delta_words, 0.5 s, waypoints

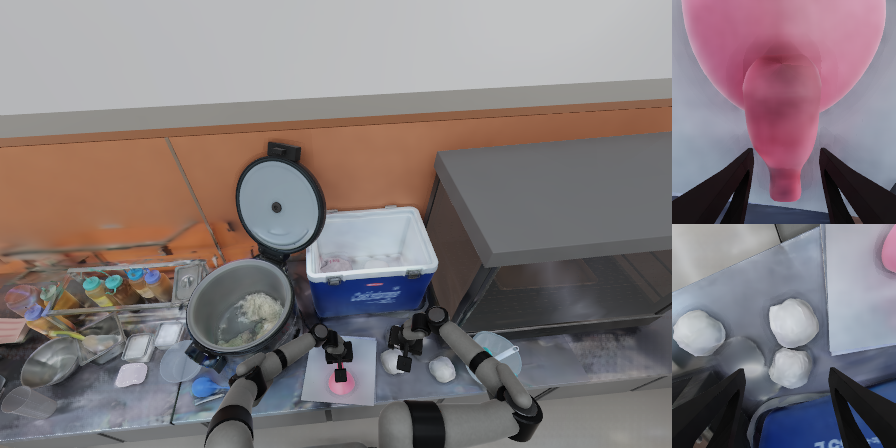R 212 1091 416, -1 100 -6, -97 0 26, 63. L -10 1255 441, 1 100 -2, -100 1 -7, 49. Camera 1305, -1 73 68, 100 2 0

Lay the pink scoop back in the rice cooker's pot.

R right 0 tipaway 0 open 1 L right 0 tipaway 0 close 49
